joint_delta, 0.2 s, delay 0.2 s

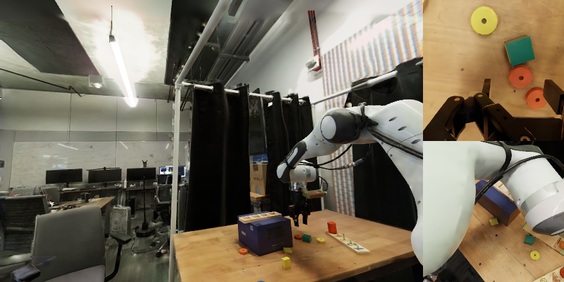R joints -22 26 -2 -99 3 124 -31, 602 -269 69, -1 4 -100, -6 100 4, 60. Camera -67 520 395, 90 -41 14, -41 -91 -4

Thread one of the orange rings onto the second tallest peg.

R519508497465486560523501
